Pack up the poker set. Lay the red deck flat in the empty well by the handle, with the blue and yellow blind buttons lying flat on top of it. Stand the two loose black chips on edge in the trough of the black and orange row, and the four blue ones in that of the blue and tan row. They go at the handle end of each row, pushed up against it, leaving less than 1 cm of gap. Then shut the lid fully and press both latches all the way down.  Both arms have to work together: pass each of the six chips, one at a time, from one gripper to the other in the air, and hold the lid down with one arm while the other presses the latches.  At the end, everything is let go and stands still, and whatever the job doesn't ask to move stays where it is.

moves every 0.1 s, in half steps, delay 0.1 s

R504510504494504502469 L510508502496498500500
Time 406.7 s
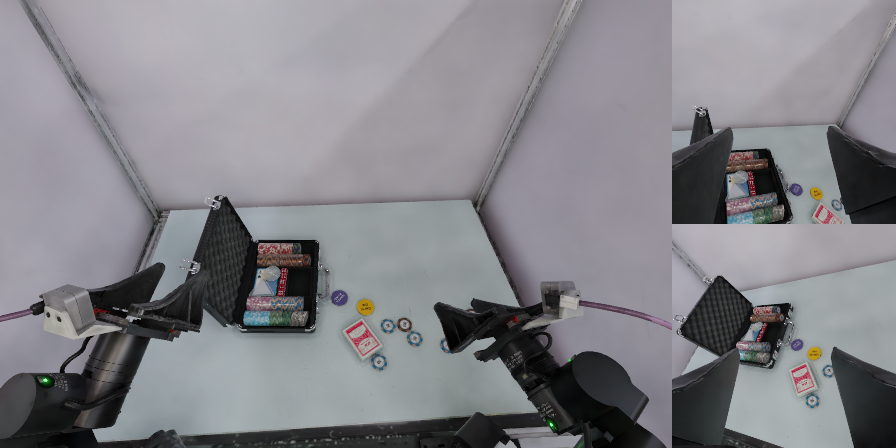C549 R552626312467505594587541528085 L442606317524467592591474467085

R510520506488506501469 L520516505492496500500
R519542515472514505477 L540534510482492501500
R525562521460518506500 L555546518476486503500
R525590527441518513500 L571564527466476503500
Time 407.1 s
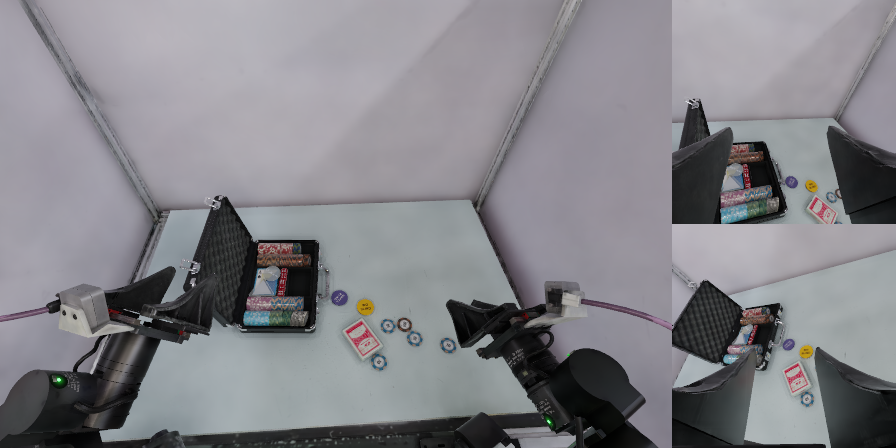C549 R558631315481513597589543512054 L449610317526475593590472467085

R521606527429516519500 L581576532460468502500
R525622529417522524500 L595592534450460500500
R529632527411528528500 L605594535444458496500
R531638525407534528500 L607588531440456489500
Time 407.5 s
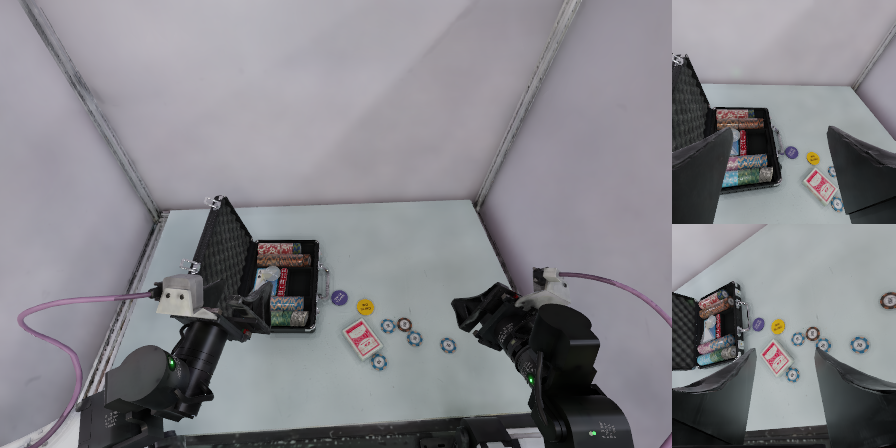C549 R564651322493551586585548478054 L468627323516501599596476485085

R541640524407544526500 L609596529440456489500
R543640520407550522500 L603616521438456491500
R543638518409552520500 L593630514436458495500
R539632514415552514500 L580638507436458497500
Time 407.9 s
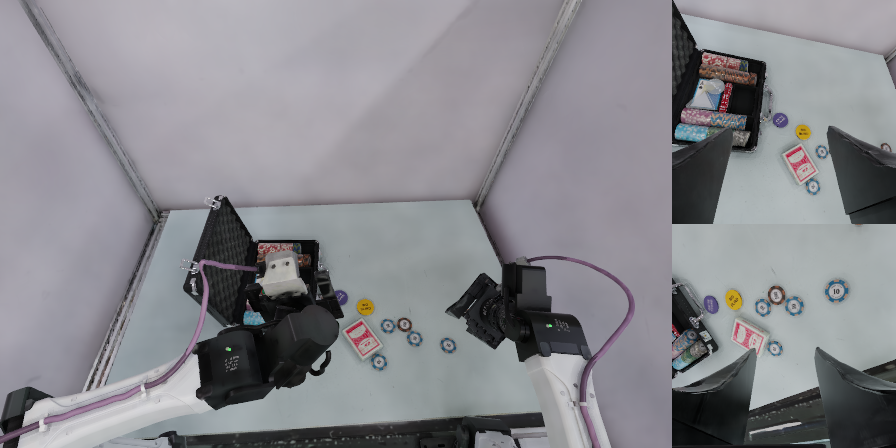C549 R570676327499588548570535438054 L492644329498531595596475510085

R538626512423550511500 L572644505432460497500
R530608509440542507500 L560650503432460499500
R526592509452536504500 L554652504432460501500
R522570509470528501500 L544648500436462501500
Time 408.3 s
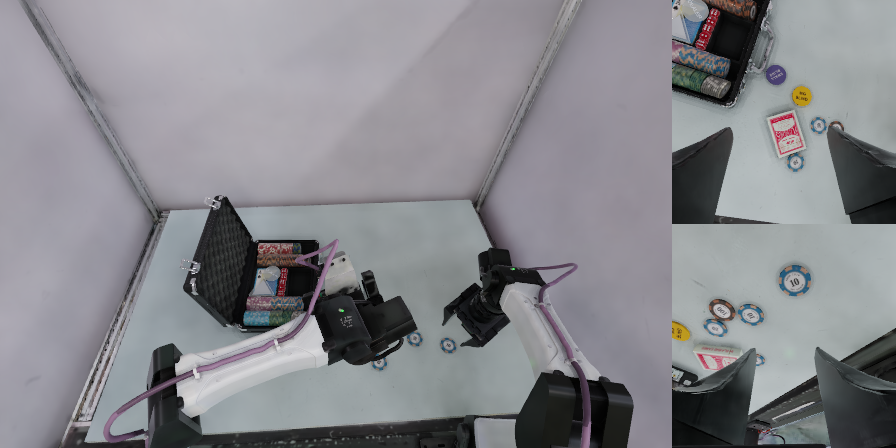C549 R574696327499599511555510417054 L507665332485557581593481530085

R517556513480520499500 L540644494440466503500
R514534511492514498500 L526624489448472504500
R510524504496508498500 L519606489456478504500
R508512500500506496500 L503578488468484505500
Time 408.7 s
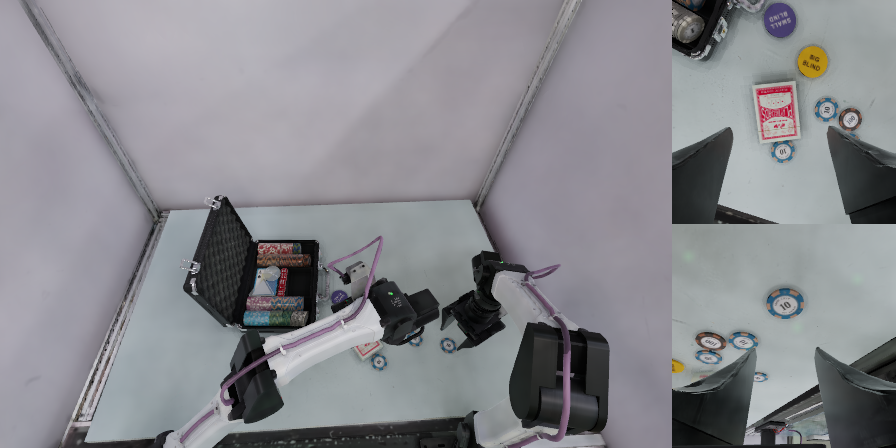C549 R575706330498600500547501412054 L519693334474578557587494549085

R506506494 L494554490478488503500
R506504490 L488528491486492503500
R506502490 L488512495494494502500
R505500488 L488502499496494502500
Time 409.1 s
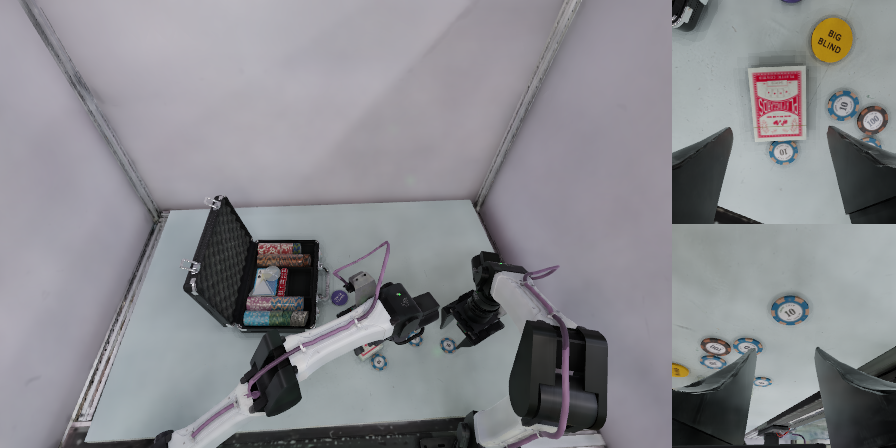C549 R576707330499600501546502411054 L520701332471583549585499552085

R505500488 L486500503
R502498490 L488496503
R502498492 L486496505
R500496494 L486494505
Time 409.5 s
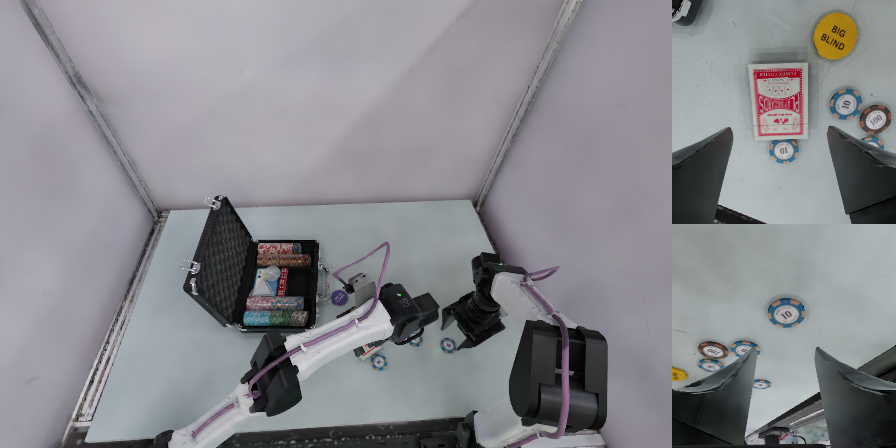C549 R576707330500600500545500411054 L520702332471583548585499553085

R498496494 L486492505
R498496496 L488492505
R498496498 L490492504
L494494502
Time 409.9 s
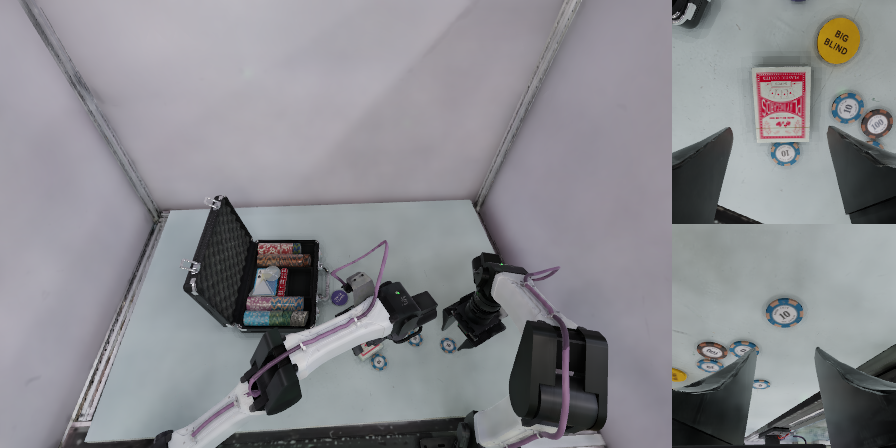C549 R576707329500600500545500411054 L519701333470583547584499554085

L494498498
L496500498
L496500498
hold
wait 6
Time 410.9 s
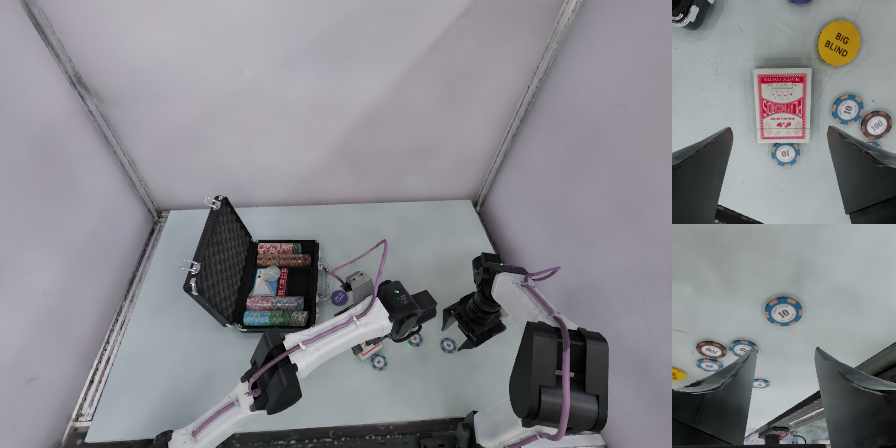C549 R576707329500600500545500411054 L518701333469583547584500555085

hold
L500496500
L500494500
L500494502
R500516500 L500516510
R502530502500502502500 L497536516504500500500
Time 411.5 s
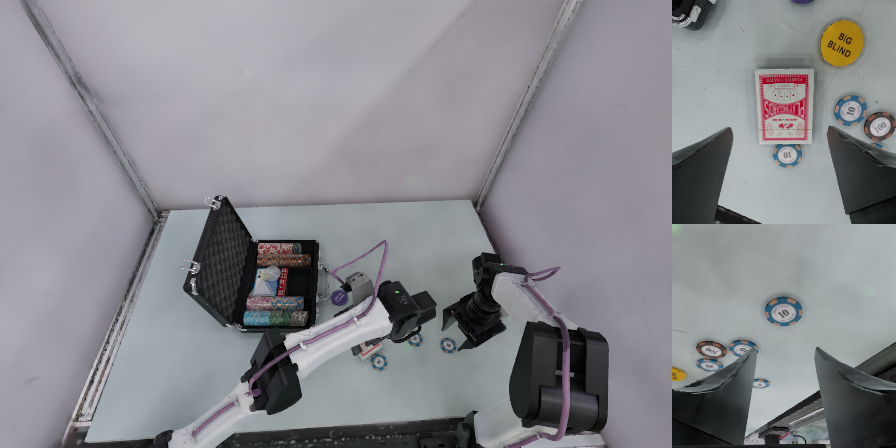C549 R576707329500600500545500411054 L518702333468583546584502555085

R502552500 L501554518
R504568506500504502500 L515552525509500488500
R504568510 L527534529511500480500
R503562514 L531528529511500480500
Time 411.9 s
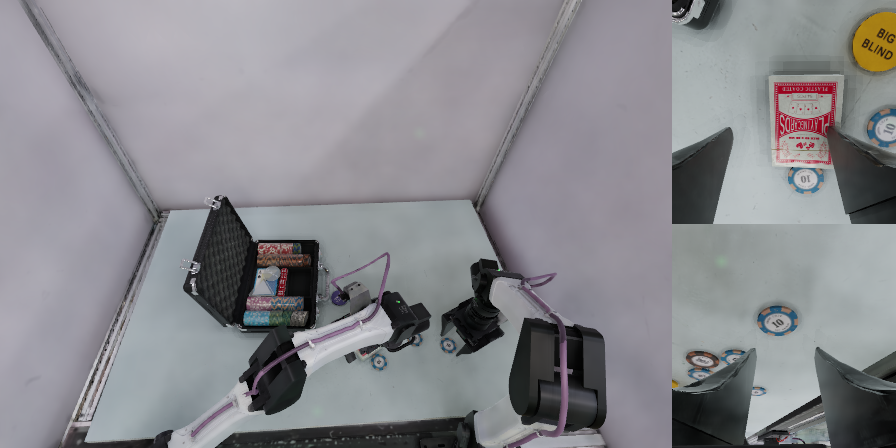C549 R576714327500600497544498410054 L514712331463581545584508554085

R503544518 L531526527509500482500
R503534516 L527524525507500486500
R501524512 L523522521503500488500
R502520508 L521522519503500488500
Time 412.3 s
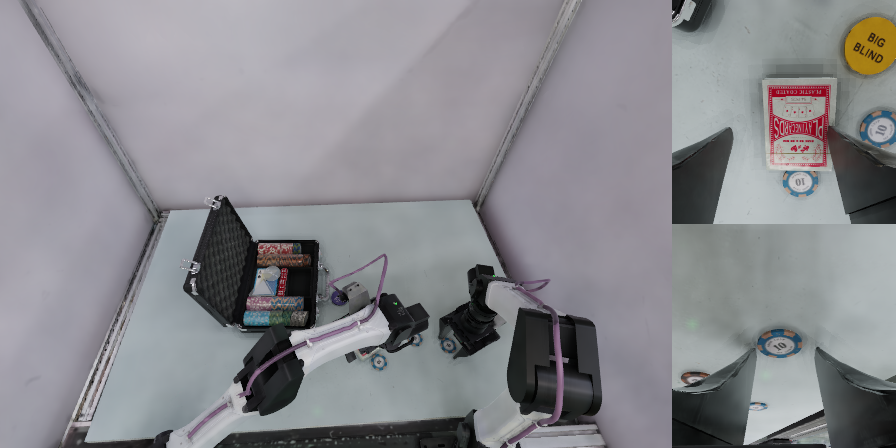C549 R577718328500600499544499410054 L515712333465581548584504554085

R500516506 L519522517500500490500
R500514504 L515520513498500492500
R500514502 L516510509498500494500
R498514502 L512510505
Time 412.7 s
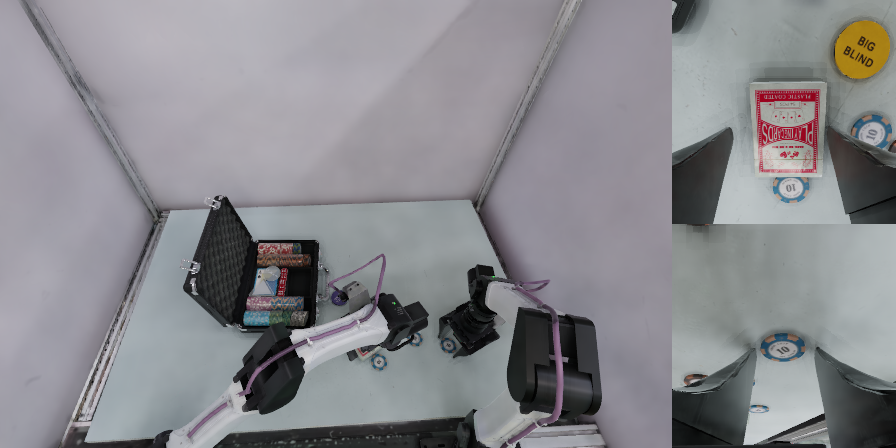C549 R577719329500600500544500410054 L516714335468581549584500555085

R498512500 L510508500
R498508500 L510502498
R498508500 L510494500
R498508500 L506492500
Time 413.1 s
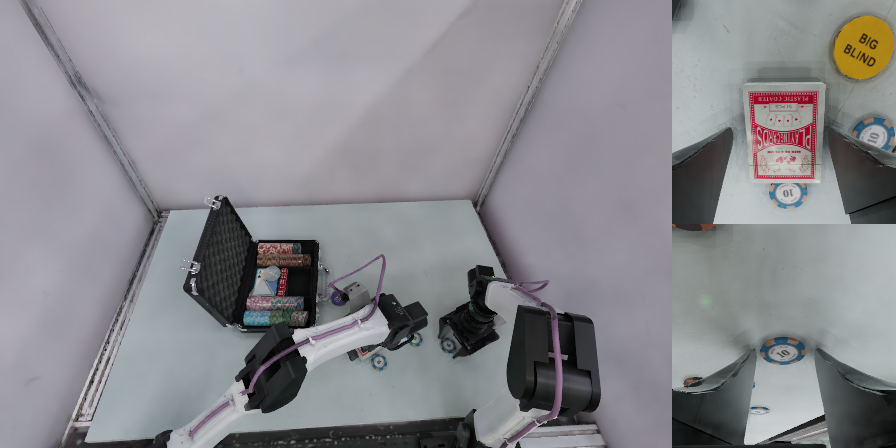C549 R577719329500600500544500410054 L517716335468582548584501555085

R498508500 L502494500
R500508500
R500508500 L496500498
R500508500 L496500498
R500508500 L496500498
R500508500 L496500498
R498508500 L496500498
R498508500 L496500498
R498508500
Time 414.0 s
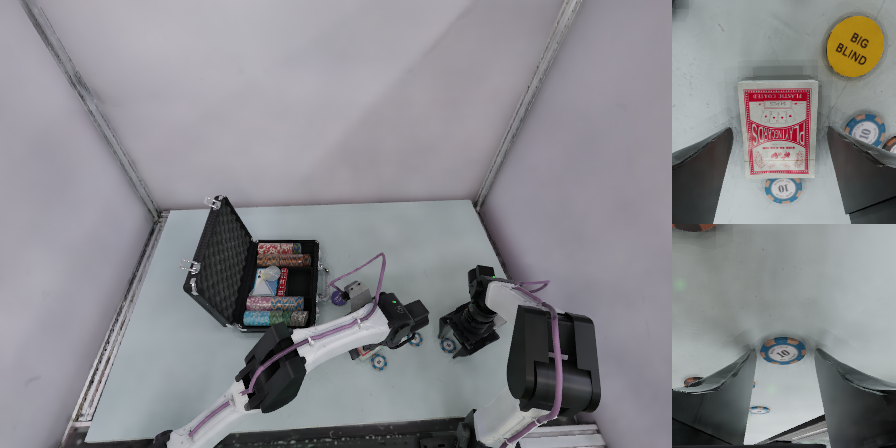C549 R577719329500600500543500410054 L518715335469582548584500555085

R498508500
R498508500
R498508500
R500508500
R500506500498500500474 L500500500502500500465
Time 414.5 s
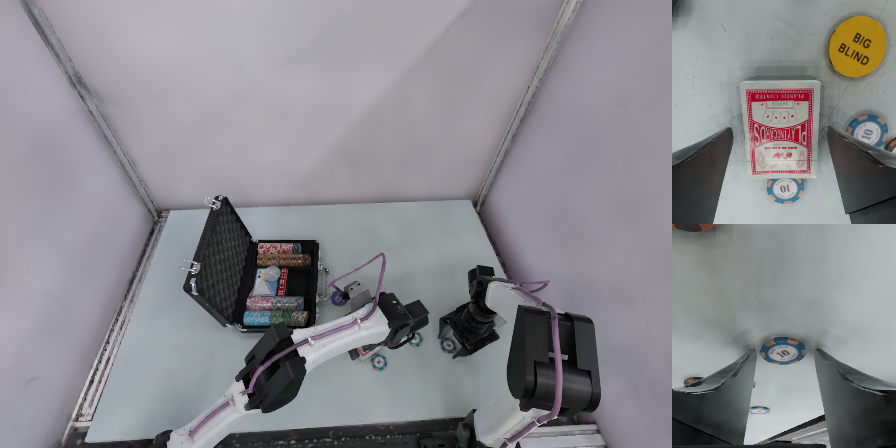C549 R577719329500600500543500410054 L518715335469582548584500555085

R498506500498500500474 L500500500502500500465
R498506502500498500481 L500500500502500500474
R500502502500498500490 L500500500502500500486
R500502502500498500490 L500496500502500500486
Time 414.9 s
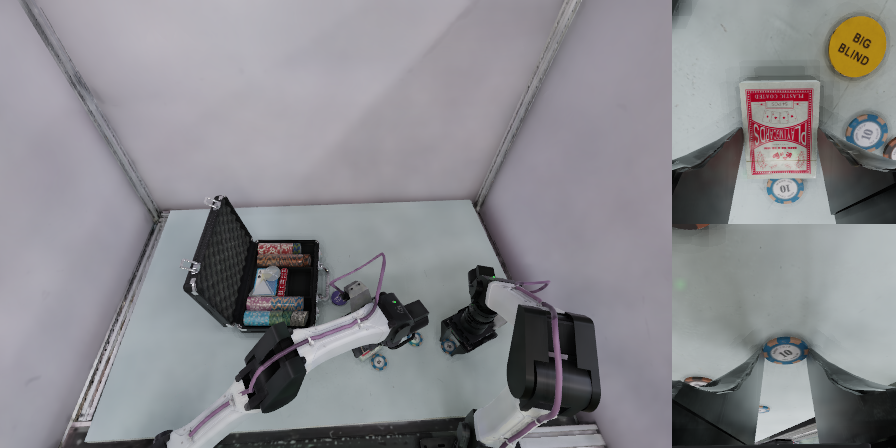C549 R577719329499600499543500410039 L518715335469582548584500555065

R500502502500498500490 L500492500500500500486
R500498502 L498480502
R500494502 L498470502
R496484504 L496452506502502498490
R490476508500498504490 L494438510502504498490
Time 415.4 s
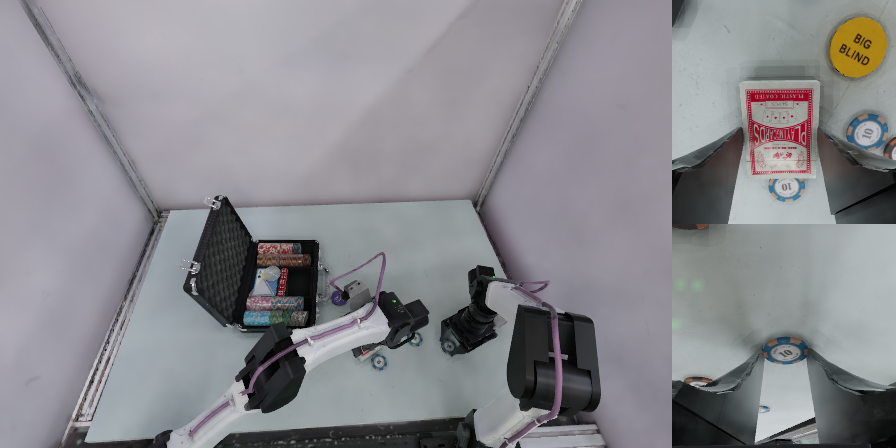C549 R577719329499600499543500410039 L517713335468582548584501555065

R471460515498500510490 L479424521502510500490
R457444524497500516490 L470402535502516498490
R428426539495500526490 L452388556502524496490
R404418544494500536490 L437378571504530494490
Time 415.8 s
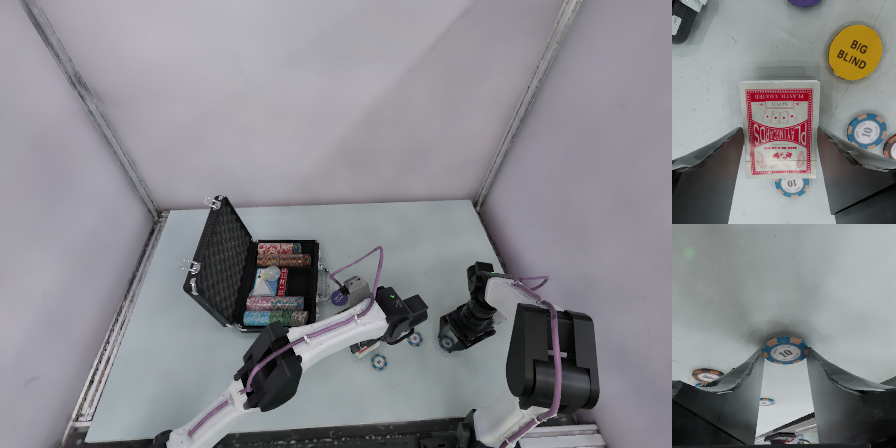C549 R573715332494600499543502410039 L514708337469582547586504550065

R376414547490500548490 L420390587504540494490
R356412548486502555490 L418408598506546492490
R340408551483504563490 L417436608506554492490
R329404555481504567490 L421450615506558490490
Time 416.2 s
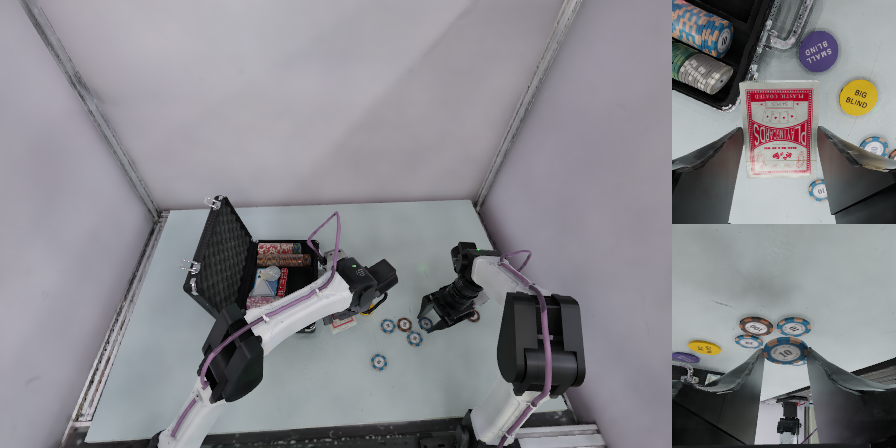C549 R556706342473596496543508410039 L497696349474583549593507537065

R330400551481506567490 L431466615509560488490
R334396547481506565490 L439472615511558488490
R350398535483506559490 L451484604513554487490
R365400528486506553490 L462490596513548487490
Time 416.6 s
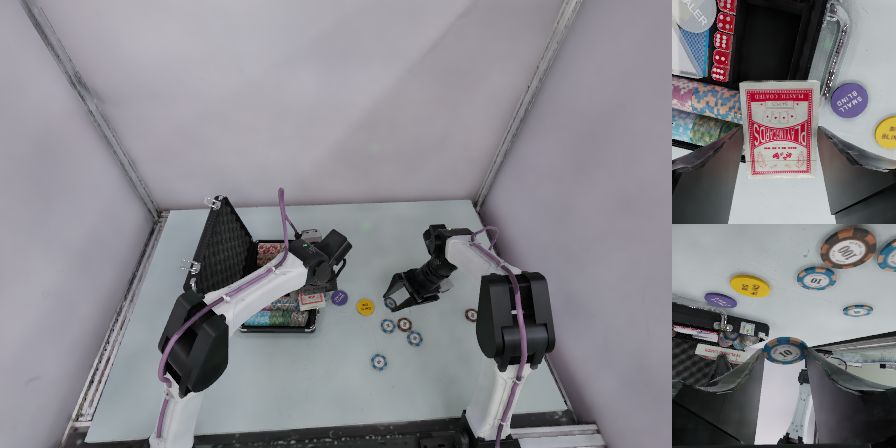C549 R535699351451586491540513409039 L482697362484585550598508519065

R391410517488504544490 L477496579515540487490
R411418512488504536490 L487494569517534487490
R436432505491502526490 L500496556517524487490
R454442500493502520490 L506498544517518487490
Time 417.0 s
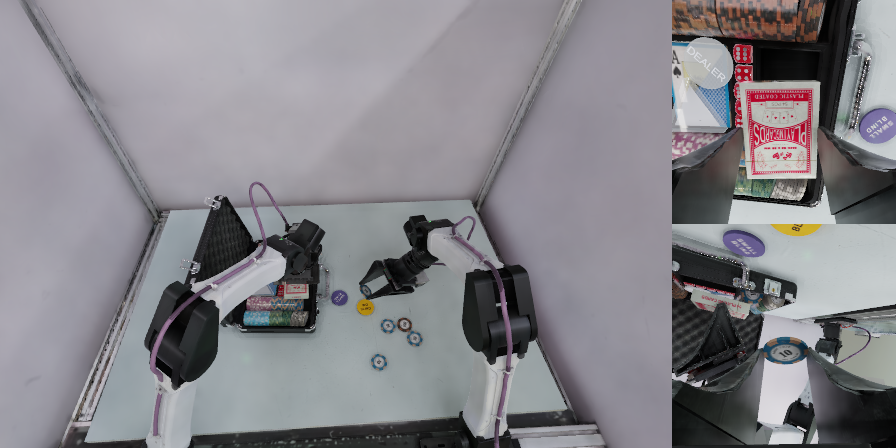C549 R521691355436576488535516408039 L474702371492586551600507505065

R470452495495500514490 L512494539515512487490
R478458495497500512490 L513494533515508489490
R482460495500500510490 L513488529513506489490
R482462495500498510490 L511490525512506491490
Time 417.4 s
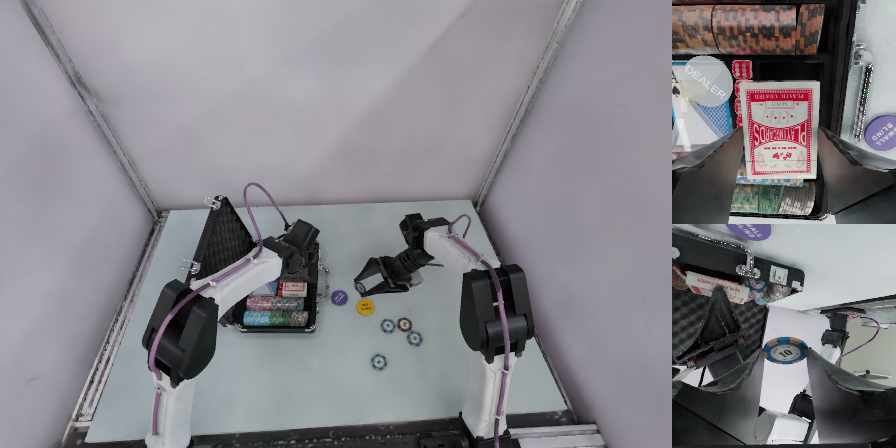C549 R518689355433573487533514407039 L474704374496585553600505500065

R484462495502498508490 L511488523510504490490
R484462493502498508490 L511488521510504490490
R486466495502498508490 L511486521510504490490
R490472496502498506490 L511486521510502490490
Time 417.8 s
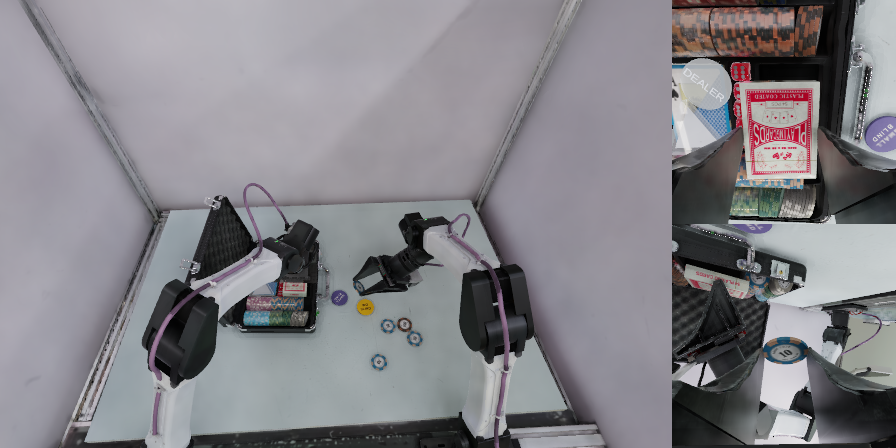C549 R516687355432572487533514407039 L474705374497585553600504499065

R496478498 L509486518510502490490
R500484498 L507484516508502492490
R500490498 L508484510506502494490
R502492498 L506482506
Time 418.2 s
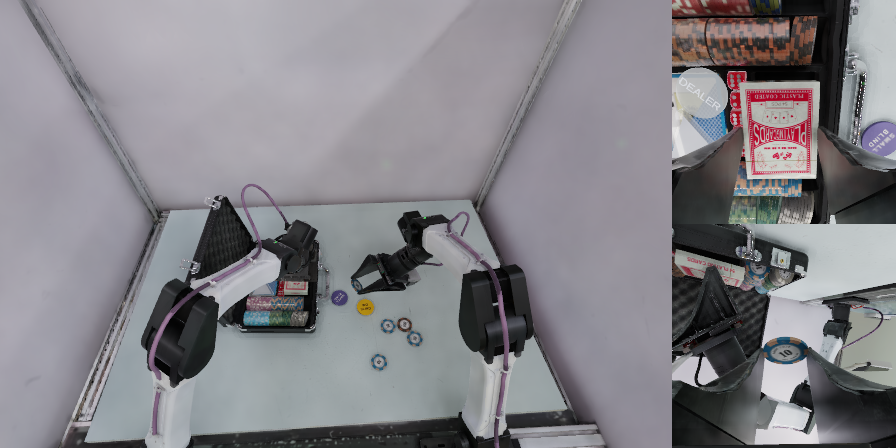C549 R516685354430571486533514407039 L474705376500583555600502498065

R502494500 L504484504
L502486502
L502486502
R500504500 L500486500
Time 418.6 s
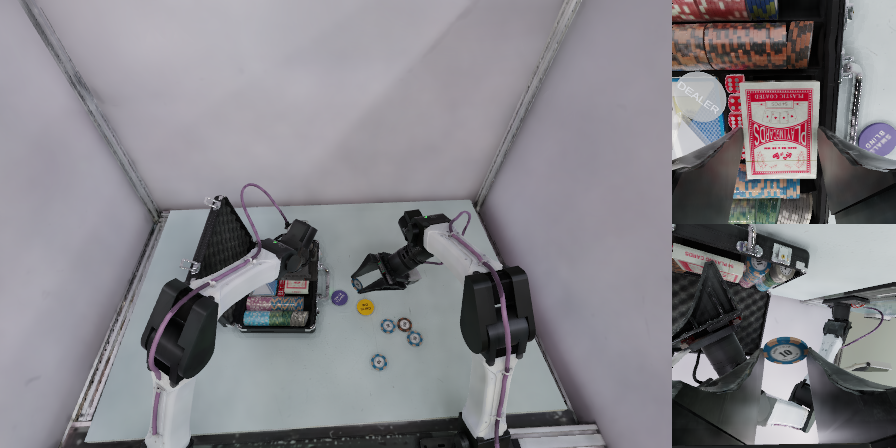C549 R516684354430571487533516407039 L475704376500583556600501498065

R500504500 L500490500
R500504500 L500494500
R502504500
R502504500
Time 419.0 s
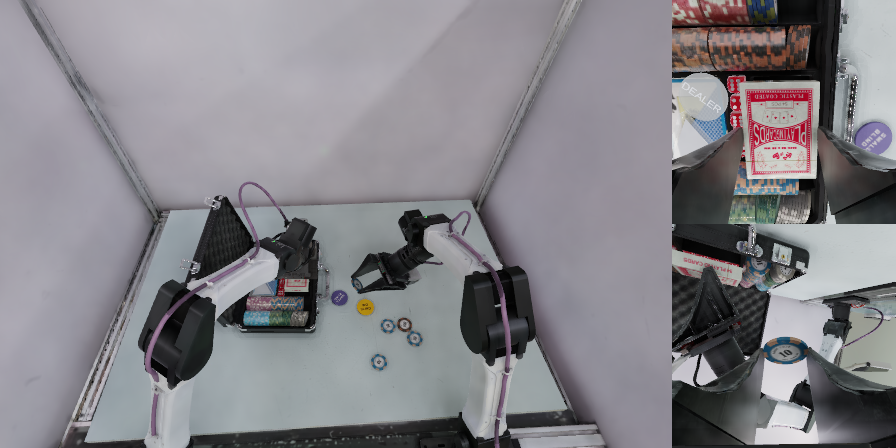C549 R516684354430571487533516407039 L475703377501582557600500498065

R502504500
R500504500
R502504500 L500506500
R502504500 L500510500
R502504500 L502518502
R500504500 L502526502502500500490
R500504500 L502530504
L502534504
R500504500 L500532500
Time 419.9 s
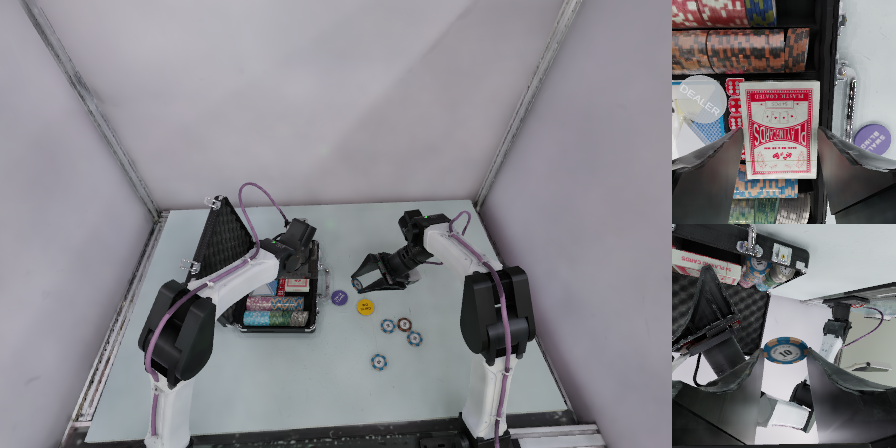C549 R516684354430571487533516407039 L475703377502582558600499498065

L500528500
L498530498
L496528496
L496530496
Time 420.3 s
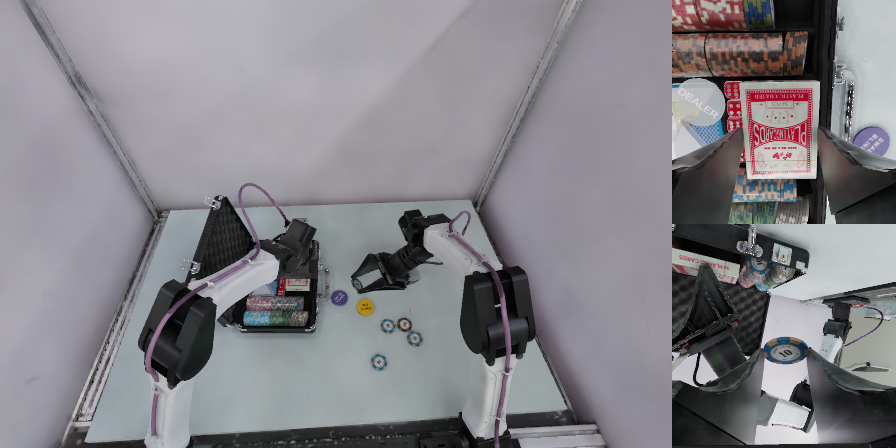C549 R516684354430571487533516407039 L476703378502581559600499498065

L496530494
L496528496
L498520498
L500516500
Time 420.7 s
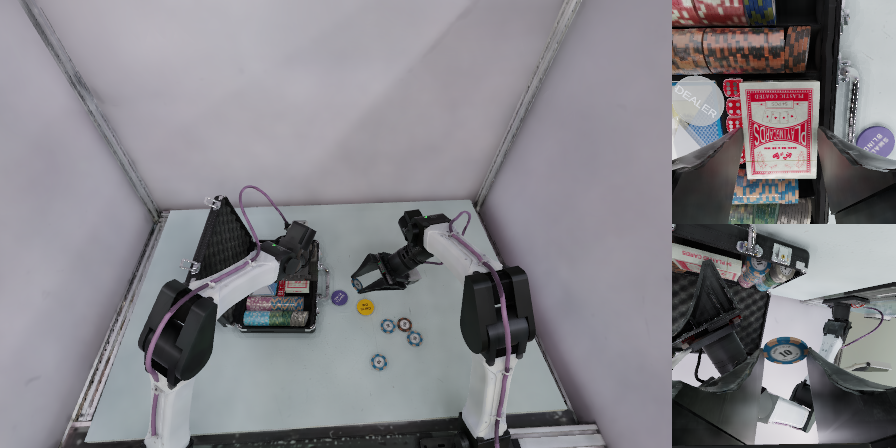C549 R516684354430571487533516407039 L475705377502581558600499498065

L498514500
L498512498
L498506498
hold
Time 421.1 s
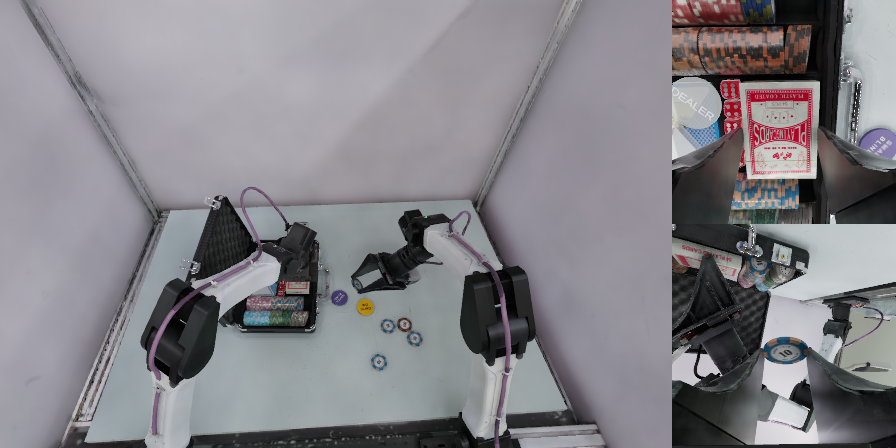C549 R516684354430571487533516407039 L475707377501582557600500498065

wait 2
L498502500
L498504498
L498510498
L498516498
L500518500
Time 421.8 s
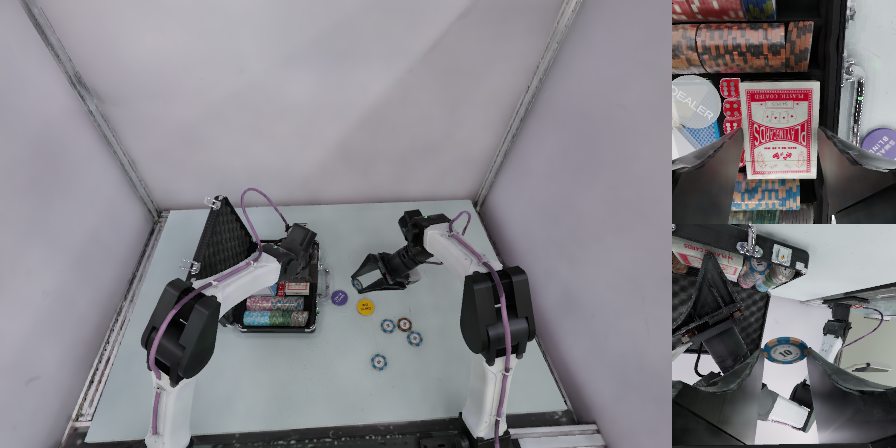C549 R516684354431571487533516407039 L475708377501582557600500498065

L502518502
L502516504
L500514502
L500508502
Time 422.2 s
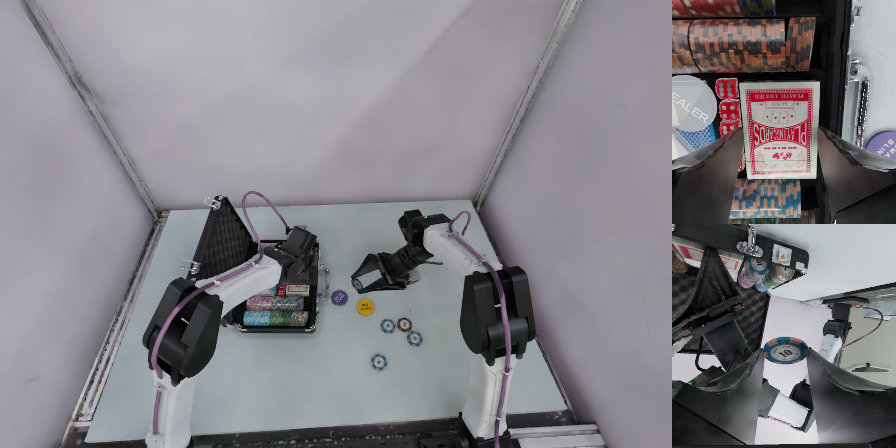C549 R516684354431571487533516407039 L475710377501582557600500498065

hold
hold
hold
hold
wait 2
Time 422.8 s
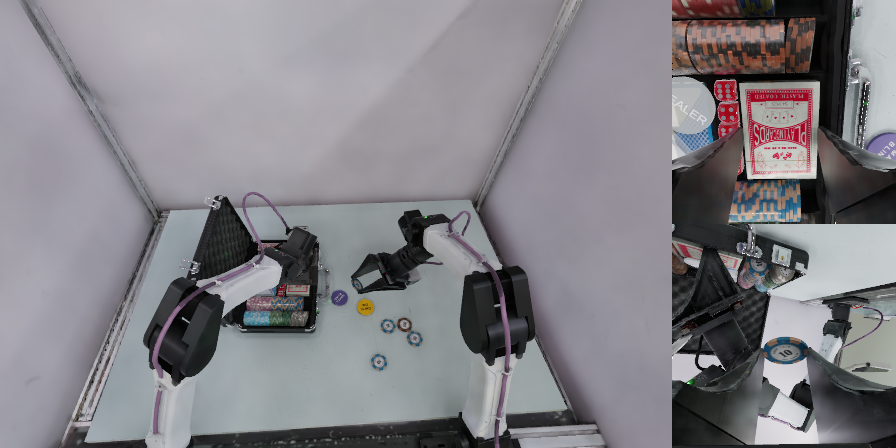C549 R516684354431571487533516407039 L475710377501582558600500498065

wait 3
L500504498
hold
hold
L500502498498500500514
L500502498498500500507
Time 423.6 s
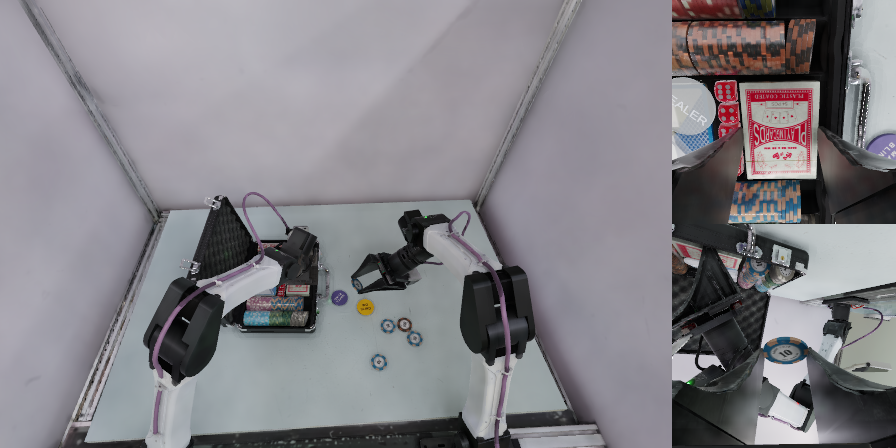C549 R516684354431571487533516407039 L475710377501582558600500498065

L500502498498500500505
L498502498
L500498496
L500496496
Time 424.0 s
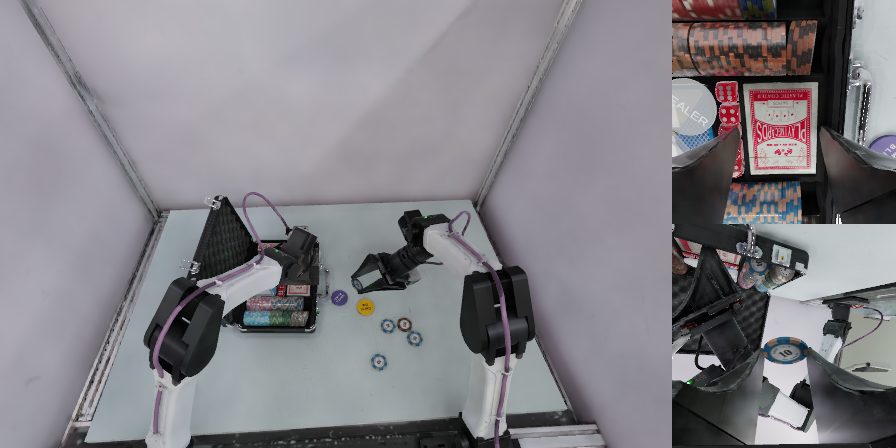C549 R516684354431571487533516407039 L475711377501581558600500498072

L500488496
L500478496
L502466494
L504452494496500498500
L517430485499498488500
L529410477501496478500
L550388460504492462460
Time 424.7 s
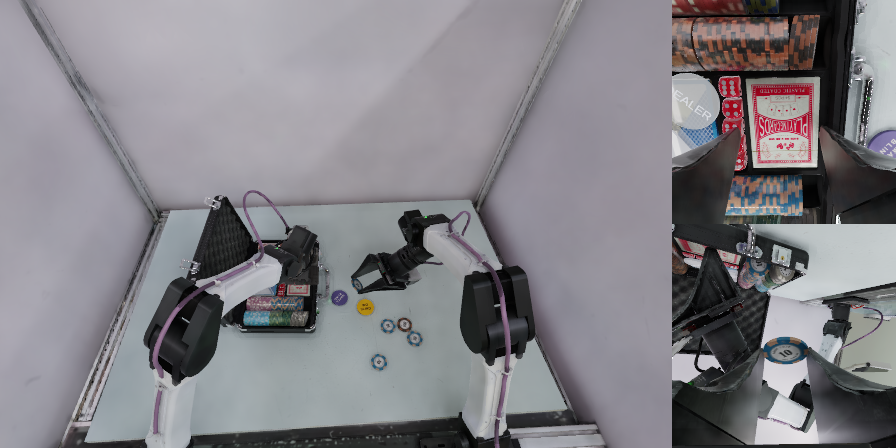C549 R516684354431571487533516407039 L474710376500583556600501499071

L566364449508490448460
L593348428511486430467
L608354407508484418495
L618372403506484412500
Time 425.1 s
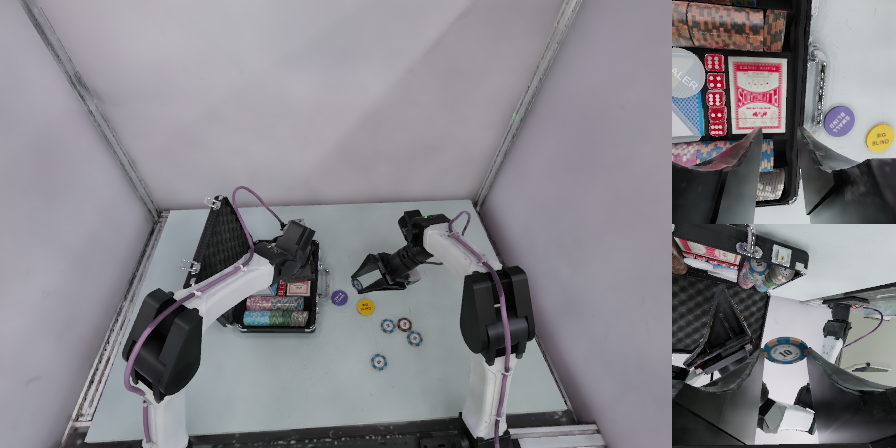C549 R516684354431571487533516407039 L481696369513580558598481504030

L622380413506482410500
L615394433506482418500
L606402447507484424500
L588418466507486438500
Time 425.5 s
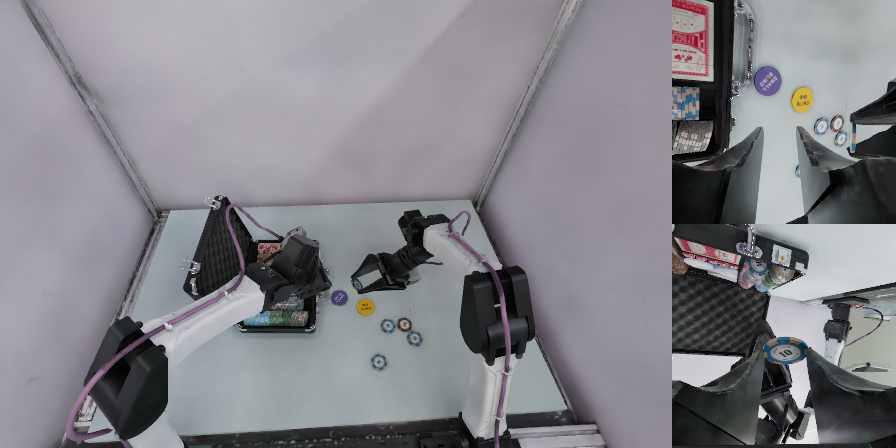C549 R516684354431571487533516407039 L496684356533572561586450511029

L571430475506490448500
L552440490508494462500
L538448498507496472500
L526452499507500478500
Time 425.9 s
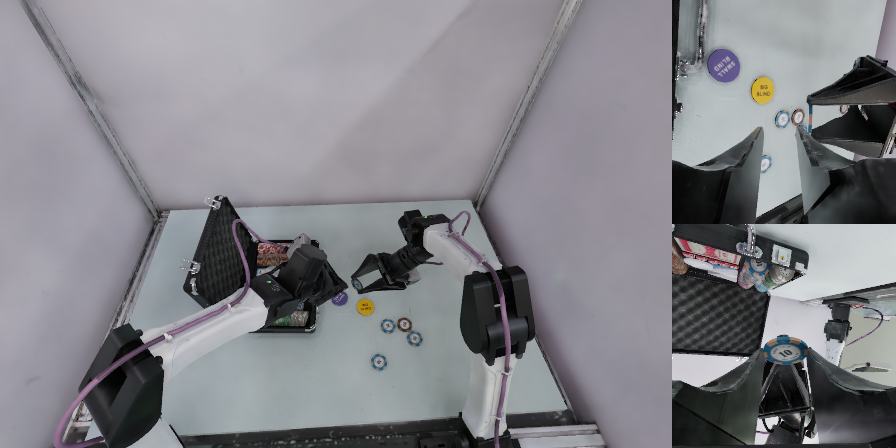C549 R516684354431571487533516407039 L504681353542565564575436516029

L520456497507500484500
L518460495507502486500
L516464493505502488500
L514464493507502488500
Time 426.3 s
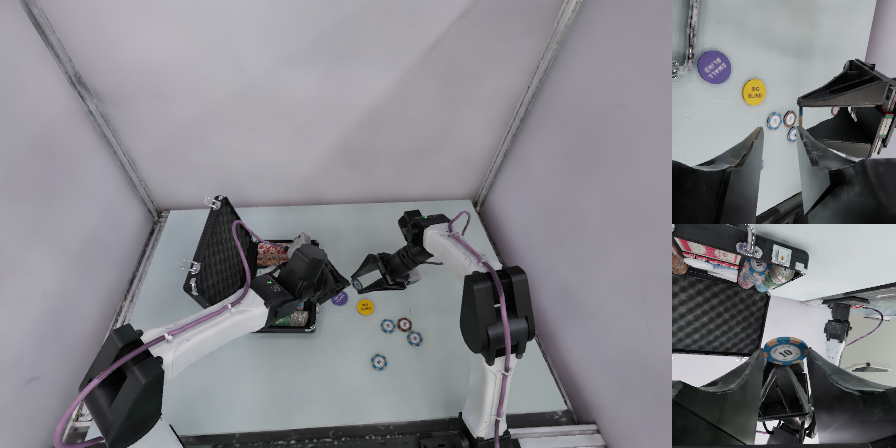C549 R516684354431571487533516407039 L505680353543563565573433516029

L514464493504504490500
L512466493504504490500
L508470494504502492500
L506474498504502494500
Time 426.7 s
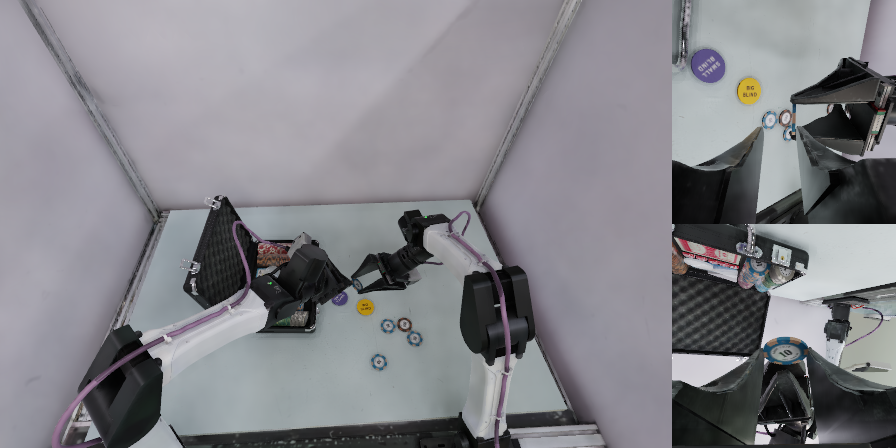C549 R516684354431571487533516407039 L506678353545561565571431516029

L504484498
L502496500
hold
hold
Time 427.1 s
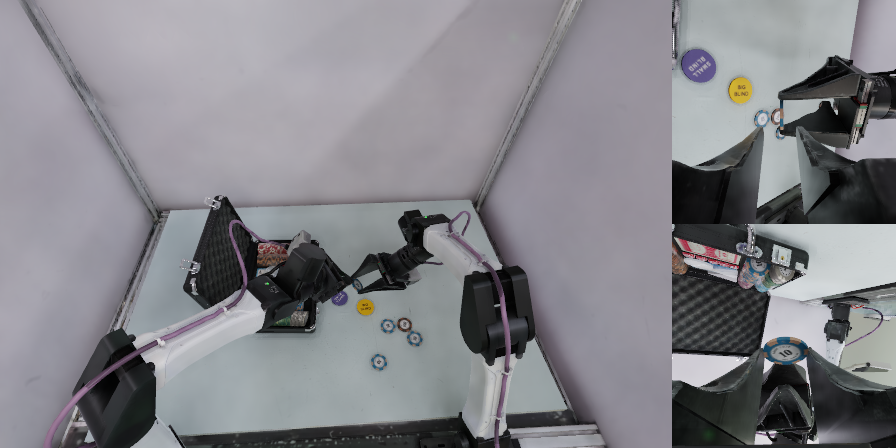C549 R516684354431571487533516407039 L507675353547559566569429514029

L506508504
L512512507
L522524511
L529534515
L531540519
L529536519
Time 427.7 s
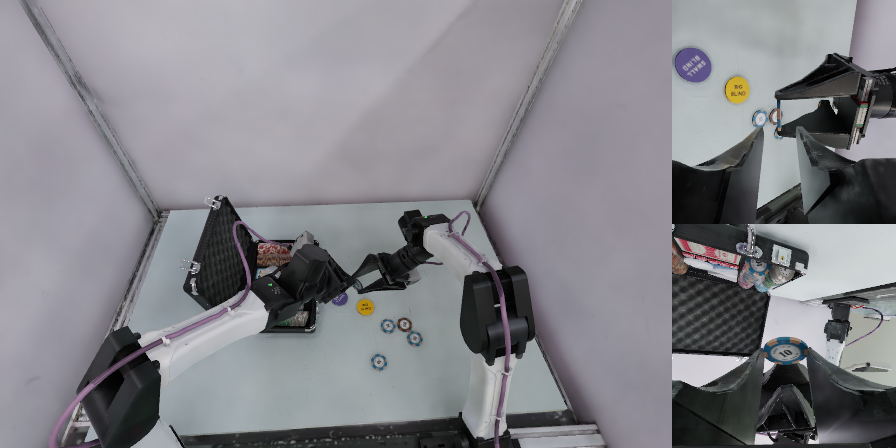C549 R516684354431571487533515407039 L510679353547559565570430513029

L521518519
L515502517
L511496517
L509500514
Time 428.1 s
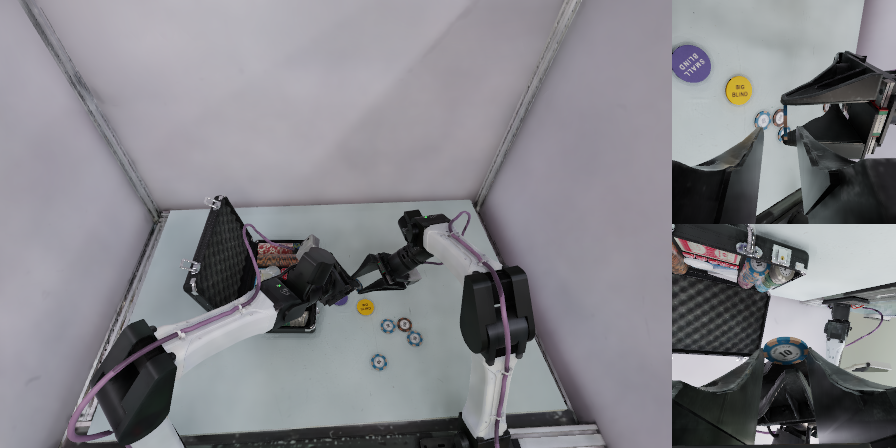C549 R516684354431571487533515407039 L512681353548560565570430514029

L507502514
L507504512
L505504512
L502506508
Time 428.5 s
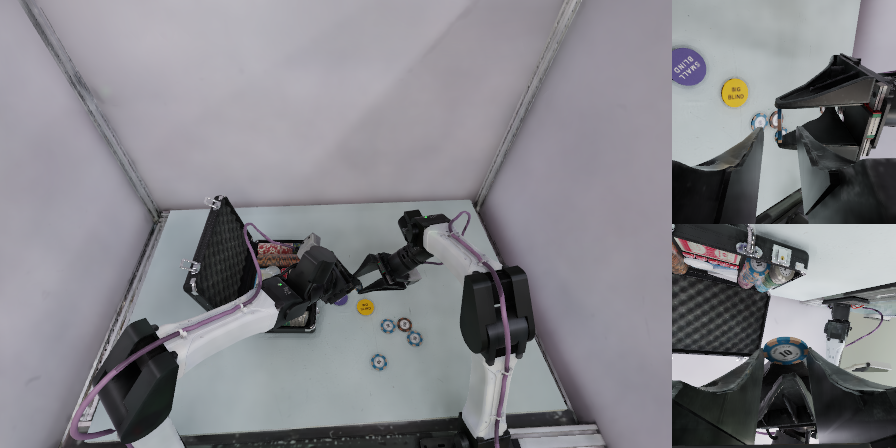C549 R516684354431571487533515407039 L513680354548559565569429513029

L500504504
hold
hold
hold
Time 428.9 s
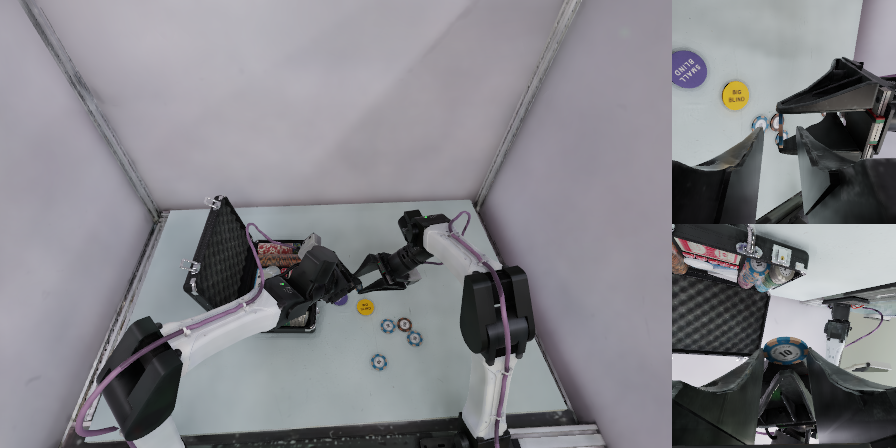C549 R516684354431571487533515407039 L513681355547559566570430514029

hold
hold
L500500500500500500471
L500500500500500500471
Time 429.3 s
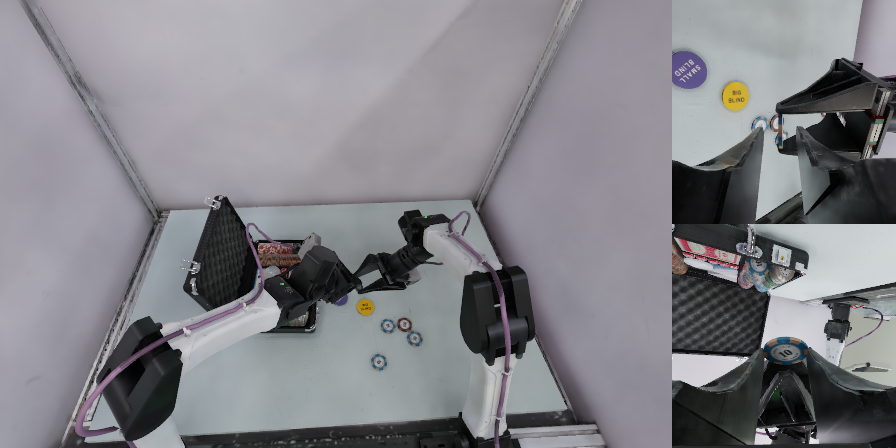C549 R516684354431571487533515407039 L513681355547559566570430514024

L500500500500500500482
hold
hold
hold
R500500500500500500524
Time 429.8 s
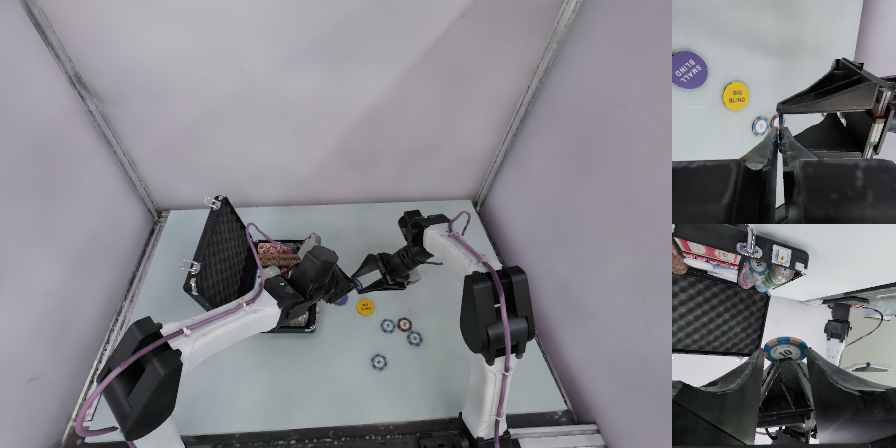C549 R516684354431571487533515407039 L512681355546559566570430514002

R500498500500500500524
R504498500500500500520 L498496498
R508498502 L494492496
R516496503500500498500 L484490495498502504498
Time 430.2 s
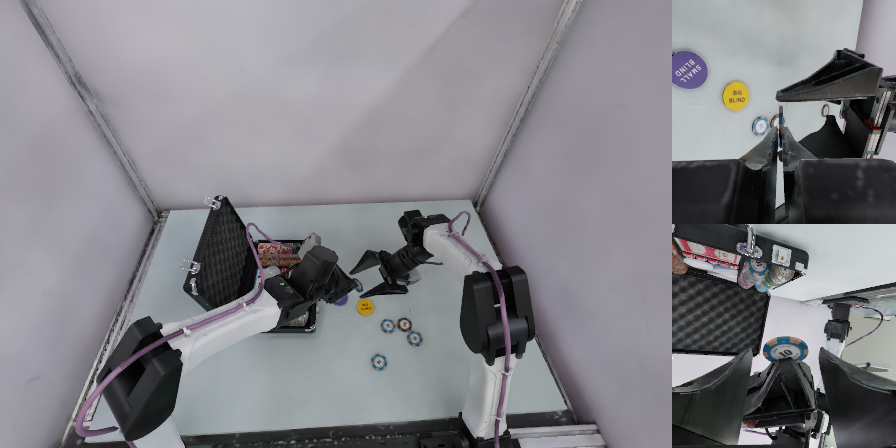C549 R516684354431571487533515407061 L512681355547559566570430514003

R526496505502500494500 L474490495496504510498
R538504502505498484500 L456494496491510524498
R548510502509498474500 L438498495484516535498
R562522497514498457492 L414514500478524555498
